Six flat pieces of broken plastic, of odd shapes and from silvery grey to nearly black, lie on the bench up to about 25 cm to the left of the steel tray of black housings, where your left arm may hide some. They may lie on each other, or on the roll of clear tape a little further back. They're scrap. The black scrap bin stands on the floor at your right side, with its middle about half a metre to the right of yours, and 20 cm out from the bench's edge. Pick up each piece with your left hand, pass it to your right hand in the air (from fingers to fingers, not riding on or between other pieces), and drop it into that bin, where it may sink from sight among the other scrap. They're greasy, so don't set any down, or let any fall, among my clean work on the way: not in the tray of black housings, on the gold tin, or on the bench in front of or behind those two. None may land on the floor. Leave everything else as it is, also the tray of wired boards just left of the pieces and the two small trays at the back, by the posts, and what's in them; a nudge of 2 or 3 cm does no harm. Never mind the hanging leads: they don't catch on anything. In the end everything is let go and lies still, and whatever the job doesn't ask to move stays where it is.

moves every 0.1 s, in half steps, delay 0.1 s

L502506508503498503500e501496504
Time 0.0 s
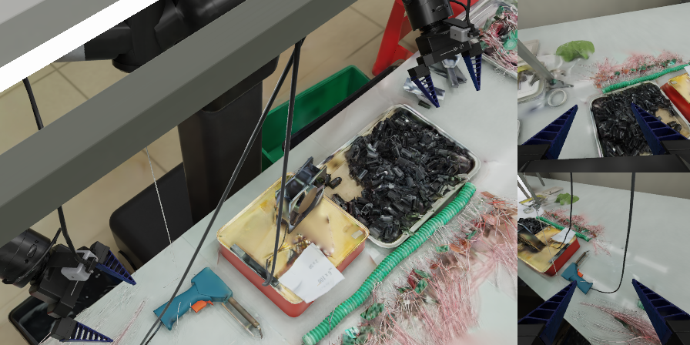C556 R444761354579558480474502403104e385681423 L606760473537558427410501455104e541734572

L508518533508490512500e505488511
L515534566514478521500e508474521
L521544598523468529500e510462528
L523544620528460531500e517454530
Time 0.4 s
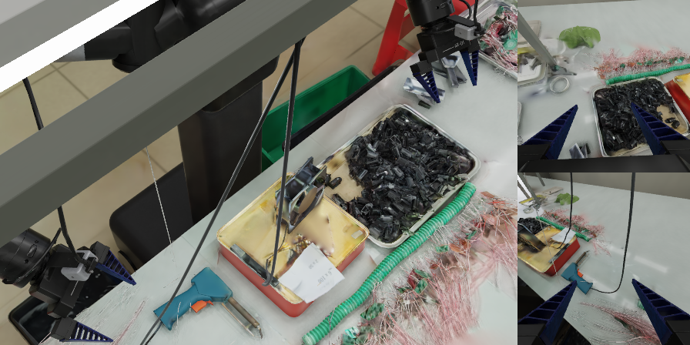C556 R444761354579558480474502403104e385681423 L608765482537567436416494445104e543731575

L525534632528452531500e520448532
L522522637528448531500e521444529
L519508636528448525500e522444525
L516498625527450519500e519446522
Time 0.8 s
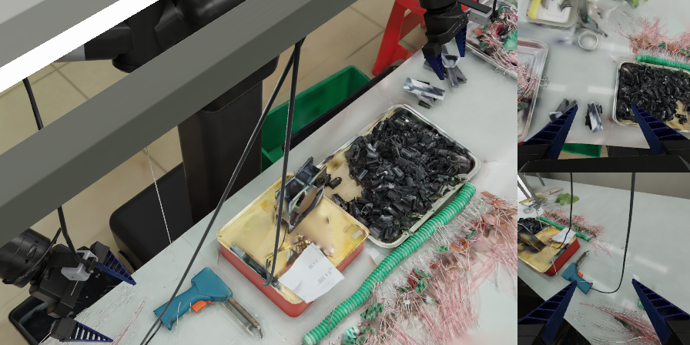C556 R444761354579558480474502403104e385681423 L612771509537586465443491418104e547720581

L510490603521456515500e517454516
L508488577515466510500e514466511
L505492546510480505500e510478505
L501496518504492501500e505490503
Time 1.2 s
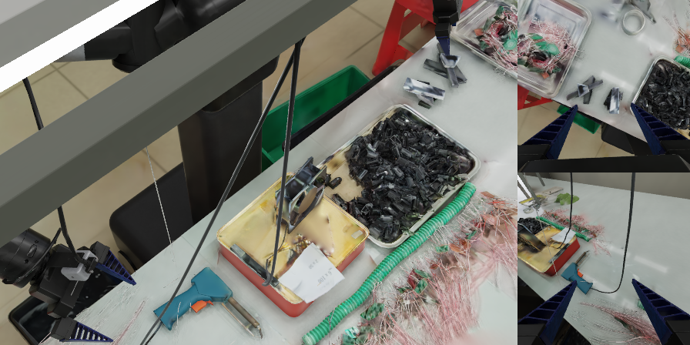C556 R444761354579558480474502403104e385681423 L614770528535593488470499405104e550712584

L499498504
hold
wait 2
L497508497501500504500e508502498
L489530483500504513500e522508489
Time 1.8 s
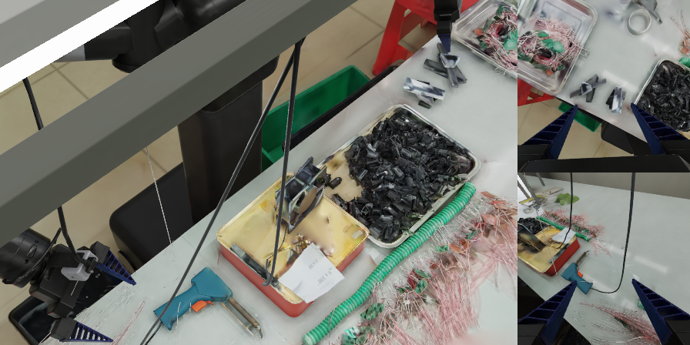C556 R444761354579558480474502403104e385681423 L614770530534594490472500404104e552711583

L479558464500506523500e539516478
L469574459504508528500e555520469
L463578461507510531500e560518463
L462574472512510532500e559514460
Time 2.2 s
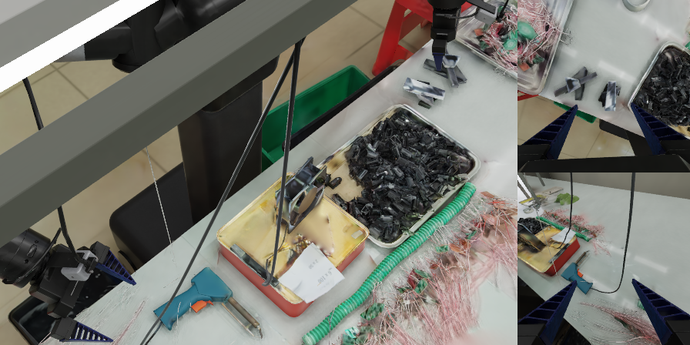C556 R444761354579558480474502403104e385681423 L609782523518598491467497406104e559713579

L471562486514510527500e553508461
L478548496514508519500e541504469
L487528500509504510500e525502480
L494512500e510500493
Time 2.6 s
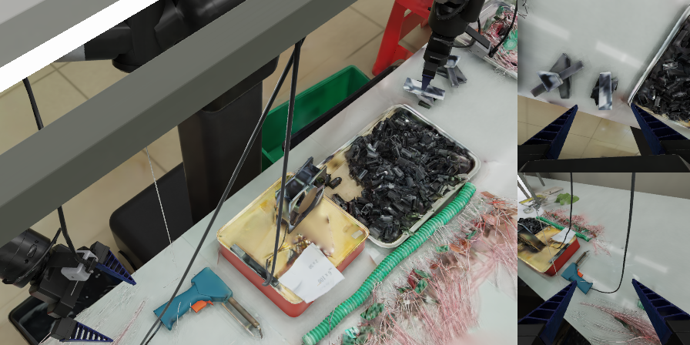C556 R444761354579558480474502403104e385681423 L604793520502600499462500408104e569715573

hold
hold
hold
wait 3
L501504498500500500460
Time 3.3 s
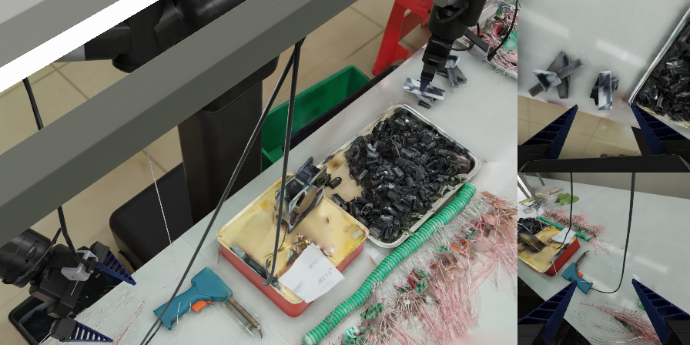C556 R444761354579558480474502403104e385681423 L603794521501600500462500408104e570715572

L501508498500500500460
L502510499500500500460
L499510498500500500472
L501510498500500500485
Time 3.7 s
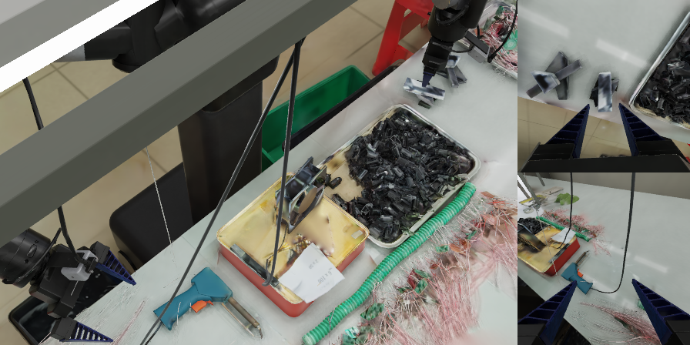C556 R444761354579558480474502403104e385681423 L603795520500600500462500408053e570715571

L501510498e506496498
L499508498e506492498
L498508501
L498510501
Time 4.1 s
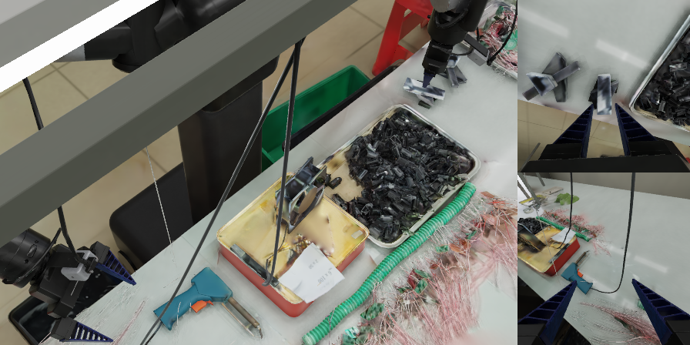C556 R444761354579558480474502403104e385681423 L604797520500600500462500408043e570715571

L500510500
L500510500
L500510500
L500512500
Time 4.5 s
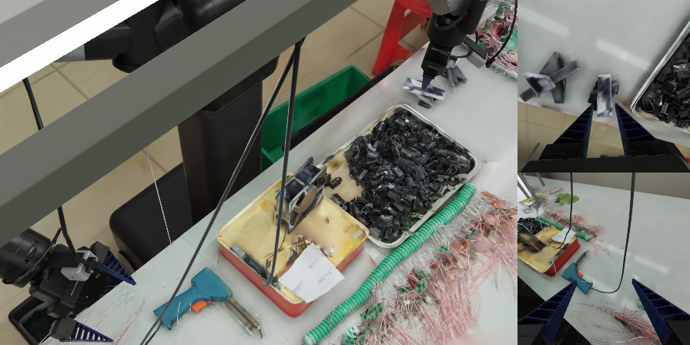C556 R444761354579558480474502403104e385681423 L604799520500600500462500407043e570716571

L500508500
L500506500
L500508500
L500512500
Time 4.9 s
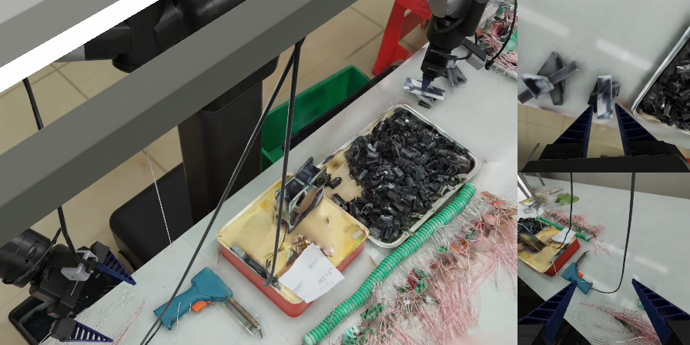C556 R444761354579558480474502403104e385681423 L604801520500600500462500407043e570717571

L500512500
L499512498
L499510498
L500508500
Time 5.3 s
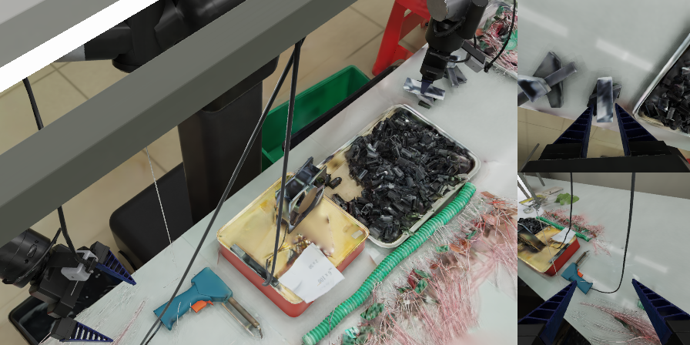C556 R444761354579558480474502403104e385681423 L604803520500600500462500407043e570718570

L500506500
L500506500
L499508498
L500508500
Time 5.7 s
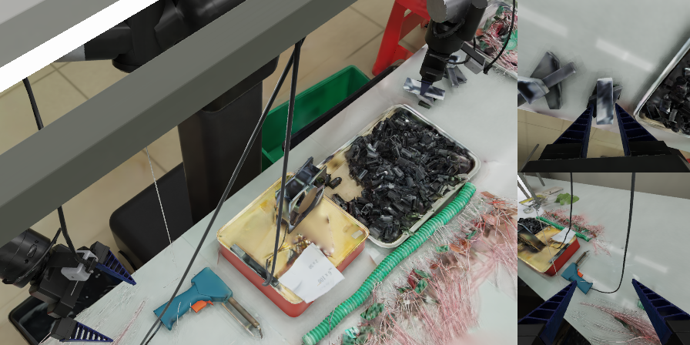C556 R444761354579558480474502403104e385681423 L604804520500600500462500407043e570718570

L500508500
L500508500
L500500500
L500500500
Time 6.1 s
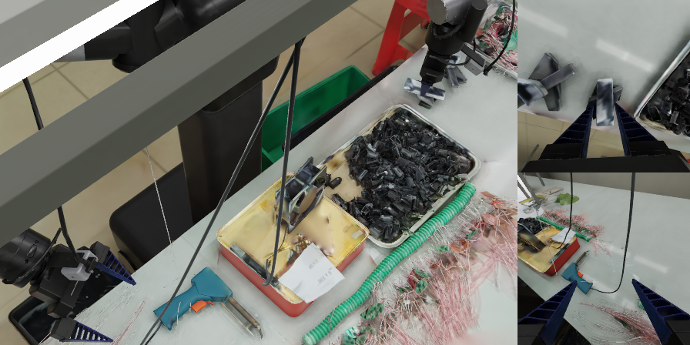C556 R444761354579558480474502403104e385681423 L604805520501600500462500407043e570719570

L500498500
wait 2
L500496500
L500496500500500500460
L500496500500500500460
L498498501500500500470
L501500502500500500470
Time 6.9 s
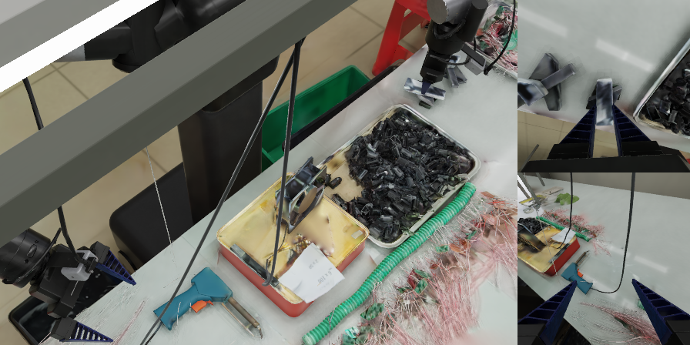C556 R444761354579558480474502403104e385681423 L604804520500600500462500408030e570718570

L501500502500500500470
L500476500
L500454500
L502426499
L500410500
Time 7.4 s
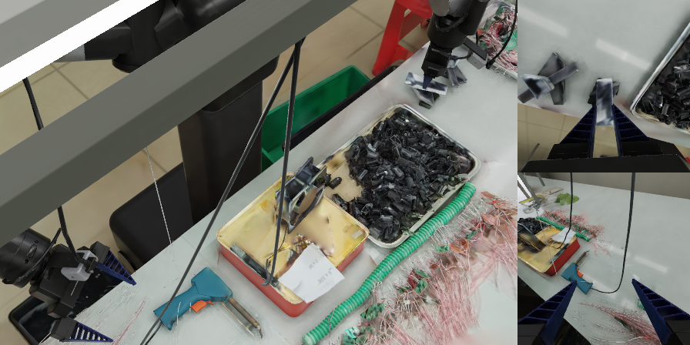C556 R444761354579558480474502403104e385681423 L604797520500600500462500407030e571715571

L504444499
L502484501
hold
hold
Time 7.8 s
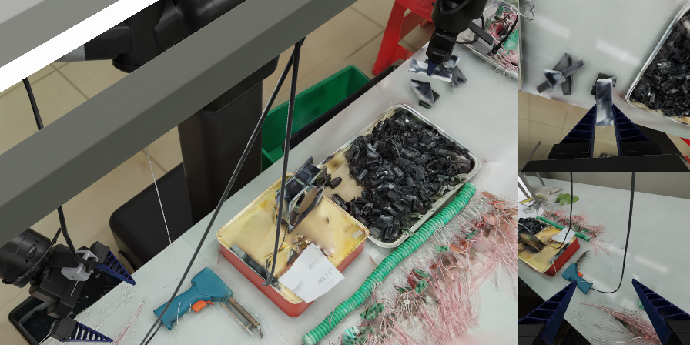C556 R444761354579558480474502403104e385681423 L604788520501600500462500407030e572711572

hold
R504498499e499500498
R513496496502500499500e502500493
R527492494504500499500e505498488
R543486491505498496500e507498481
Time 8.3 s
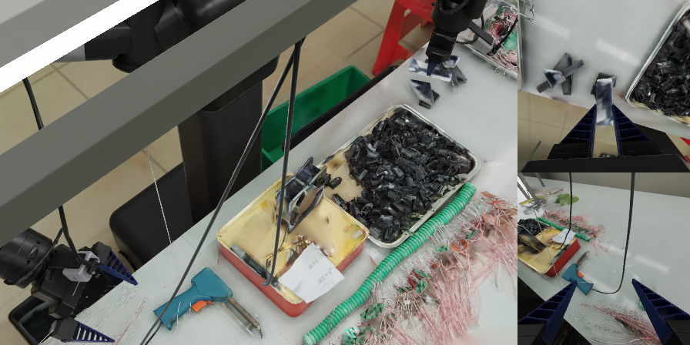C556 R445760353579558481474504404104e385680422 L604788520500600500462500407030e572711572

R555480490507498496500e511498474
R566476489509498495500e514496469
R578470489511496495500e517494466
R588466493513496494500e520492463
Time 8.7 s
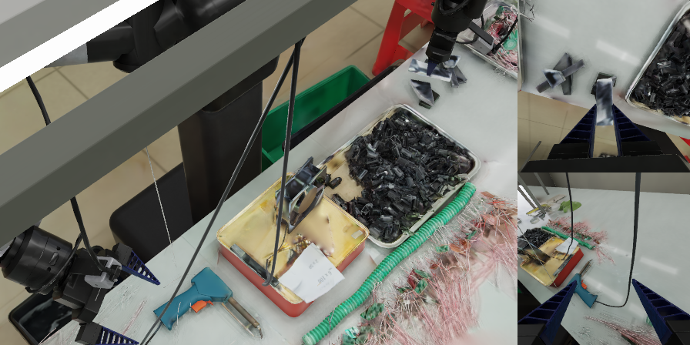C556 R457756351581557485475511404104e388679417 L604788520500600500462500407030e572711572

R595460497513498494500e522490462
R601456503513498496500e524486462
R607452510513496496500e529484458
R611448515515494495500e533482457
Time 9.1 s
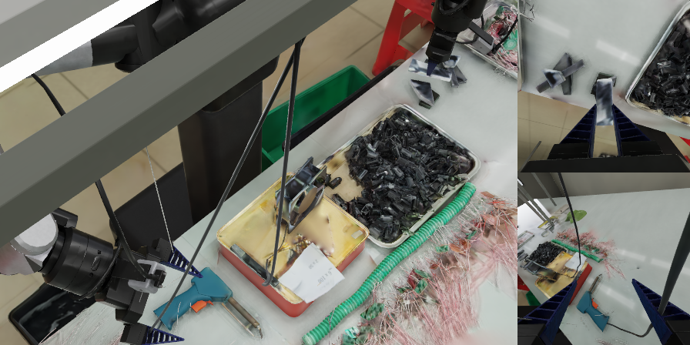C556 R479747351583555493476524406104e393676408 L604788520500600500462500407030e572711572

R611446523516496497500e536480458
R610444532514496498500e537476462
R611442544514494498500e539474463
R607444550516496499500e542472465
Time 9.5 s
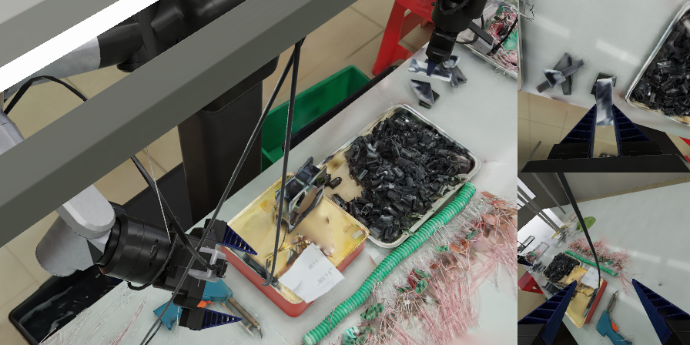C556 R499737356584555501478535409104e400672400 L604788520500600500462500407030e572711572

R603444559517496501500e545470468
R595446566515494502500e544468472
R588448572513494502500e545468476
R579454577514498504500e544468481
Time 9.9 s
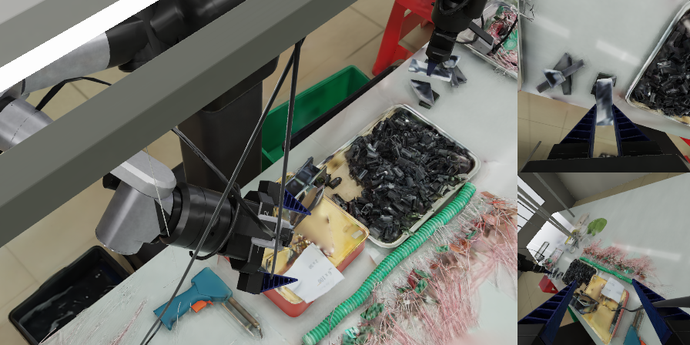C556 R520726369583555510479547414104e409666394 L604788520500600500462500407030e572711572

R573458583514496504500e544464485
R565460585512496505500e547460488
R555466582512498507500e544462493
R547470582511498507500e541466496
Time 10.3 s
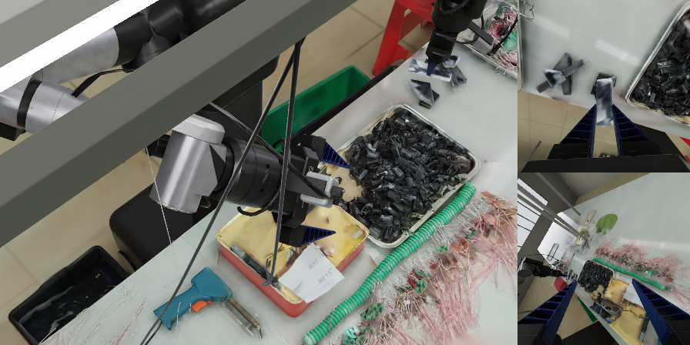C556 R535718385581557516477555420104e419658391 L604788520500600500462500407030e572711572

R540474580509498508500e537468499
R533478578508496506500e536468502
R527484571508498506500e533470505
R521488563508500506500e527474507
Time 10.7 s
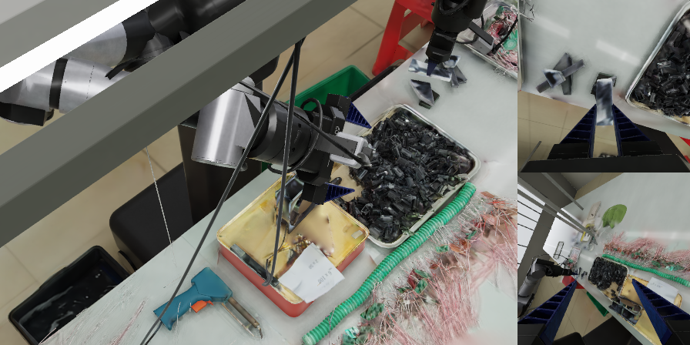C556 R543713401577560521475560424104e426652391 L604788520500600500462500407030e572711572

R515490556506498505500e523478506
R510492547504498505500e519480507
R507494538e516484506
R506496527501500502500e512490505
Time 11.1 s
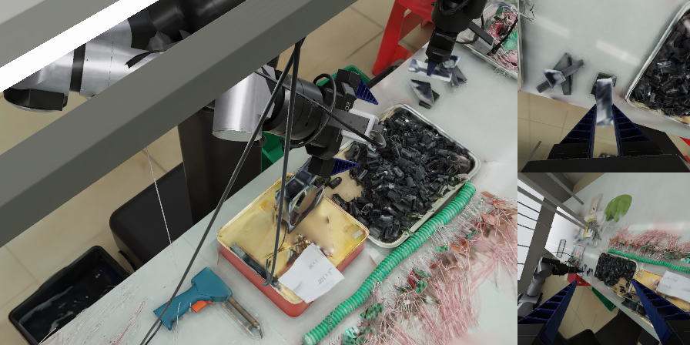C556 R545712412575562524472562427104e431647392 L604788520500600500462500407030e572711572

R503498518e507494502
R502498508e502498501
hold
hold
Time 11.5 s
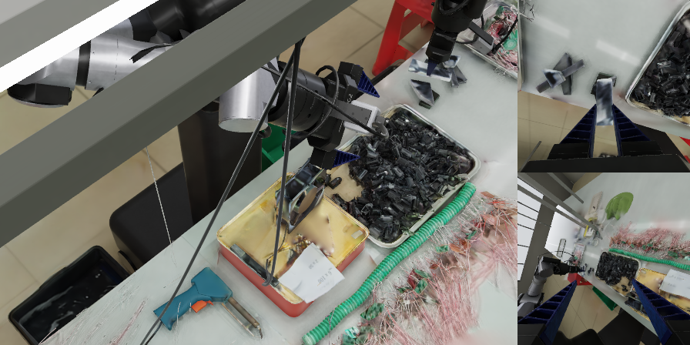C556 R546711415574563524471562427104e432646393 L604788520500600500462500407030e572711572

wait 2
L489486478497494503490
L479472456492488509490
L473456429487484512490
L467446416484480515490e535480477
L464442408484480515490e537470478
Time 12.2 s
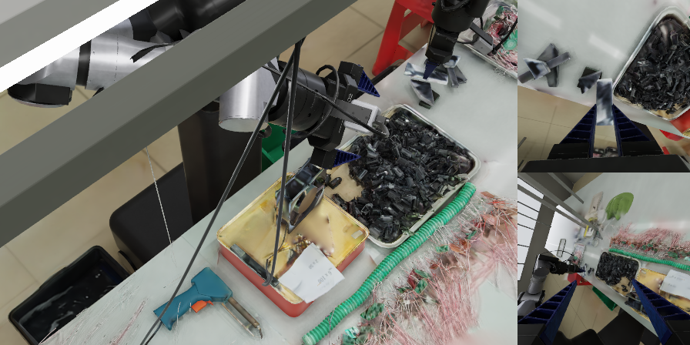C556 R546711415574563524472562427104e432646393 L598781510492599493473491404030e575711569

L464444415486480515490
L464444413484480515490
L464444413484480515490
L461444411484480517490e526486474
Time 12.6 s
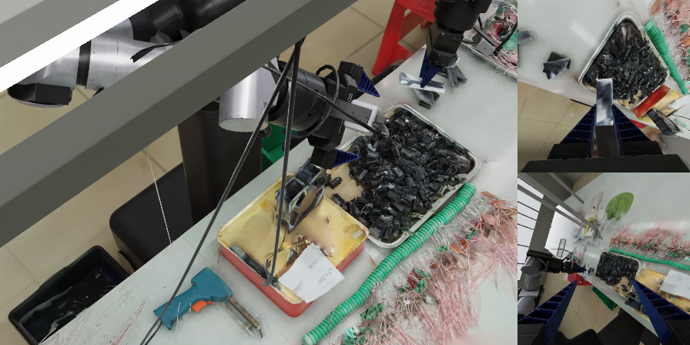C556 R546711415574563524472562427104e432646393 L589768489482596478493476403030e581708564

L459442412484480517490e526484476
L464444415484480515490
L461444411482480516490
L459442412484478515490
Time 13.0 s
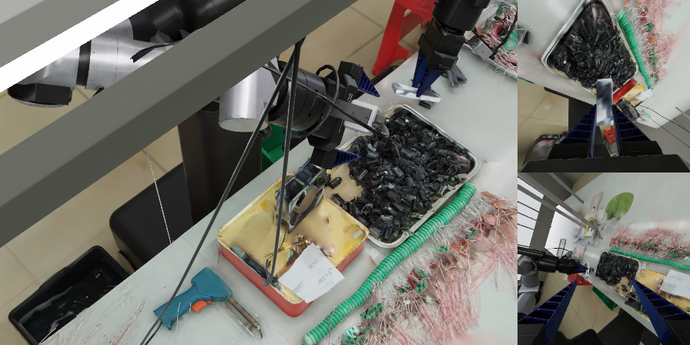C556 R546711415574563524472562427104e432646393 L581756471474589463513465407030e586708557

L459442412484480515490
L459442412482482518490
L459442412482480518490
L459442412484478515490
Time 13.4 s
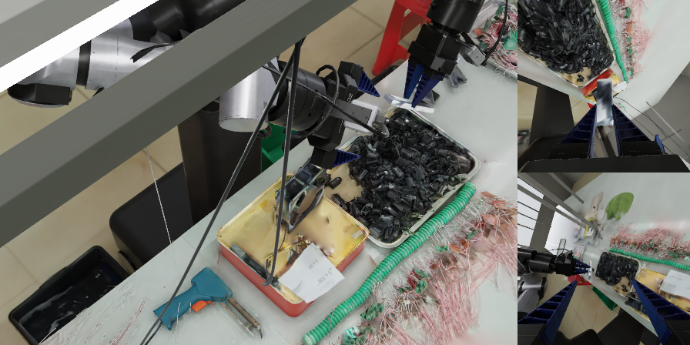C556 R546711415574563524472562427104e432646393 L573745455471582450530458414030e589711550

L457442413484480515490
L457442413482482516490
L459442412484480517490
L457442413484480517490
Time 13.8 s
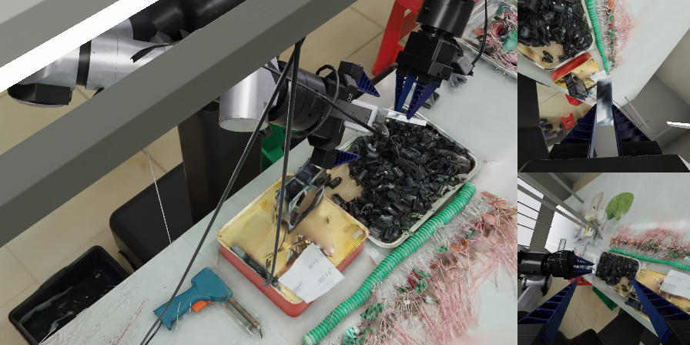C556 R546711415574563524472562427104e432646393 L565733436471571436549454426030e592713540

L455440413482480516490
L462450430490490509490
L467460445
L468464462
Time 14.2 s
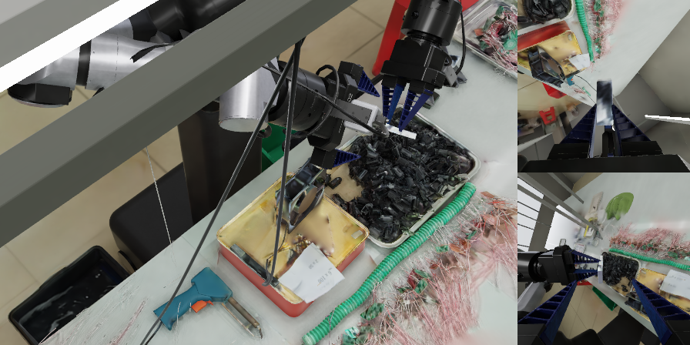C556 R546711415574563524472562427104e432646393 L557722420472563427561453436030e594714527

L460464476
L462470486
L470476490
L486488496
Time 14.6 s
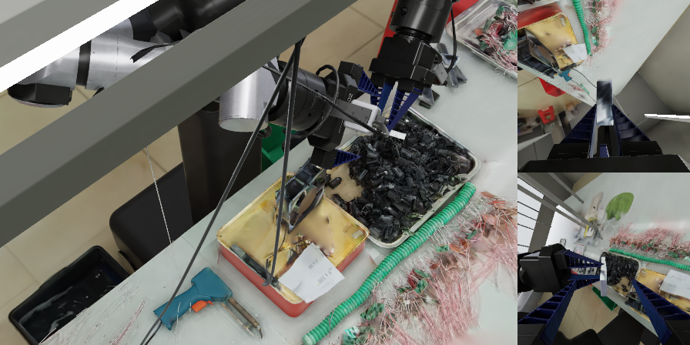C556 R546711415574563524472562427104e432646393 L549715416472563427561453436030e596710517

L495496497
hold
hold
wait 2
R500500500502500499460
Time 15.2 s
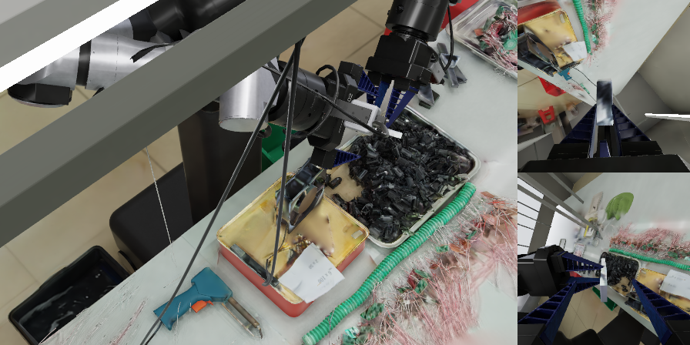C556 R546711415574563524472562427104e432646393 L549715415472563427561453436030e596709515

R500500500502500499460
R499500498500500500460
R500500500500500500460
R500500500500500500460
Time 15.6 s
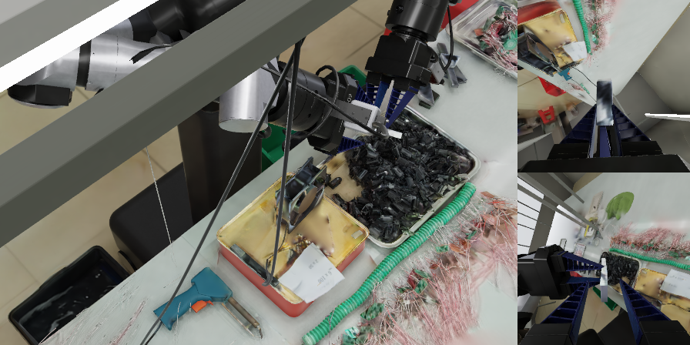C556 R546711415574562525472562427042e432646393 L549715415472563427561453436030e596709515

R500500500500500500460
R500500500500500500474
R499500498500500500491
R499500498500500500491
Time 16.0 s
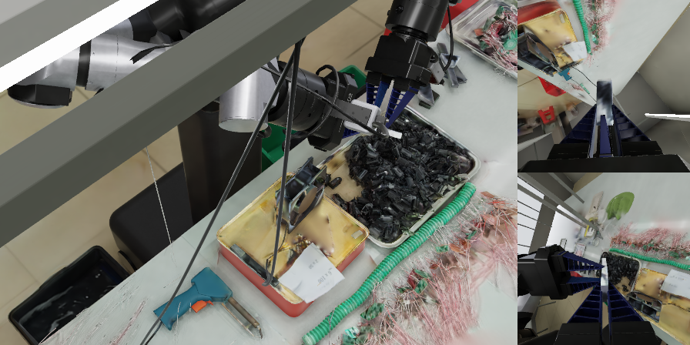C556 R546711415574562525472563427010e432646393 L549715415472563427561453436030e596709515

R499500498500500500491
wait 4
L502500501500500500530
L502500501500500500530
L502500499500500500524
L500500500500500500506
hold
